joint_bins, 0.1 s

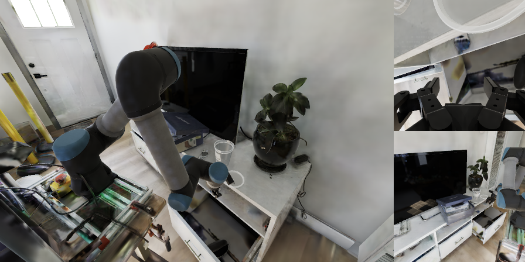R joints -258 -40 116 -153 -65 -45, 403 333 493, -29 38 -88, 74 -50 -46, 66. Camera 641 -186 1200, -43 73 -52, 88 48 -5

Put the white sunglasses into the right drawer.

130 117 138 124 129 128 199
